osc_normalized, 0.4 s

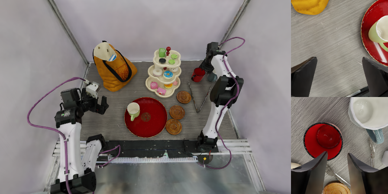R 511 -413 136, 43 -37 -82, -68 -73 -2, 36. L 216 287 220, 72 -33 -61, -43 -90 -1, 85. Camera -116 16 854, 50 2 -87, -1 -100 -2

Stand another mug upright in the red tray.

[-0.002, 0.001, -0.004, 0.001, 0.003, -0.001, 0.17, -0.001, -0.002, -0.002, 0.001, 0.002, -0.014, -1.00]
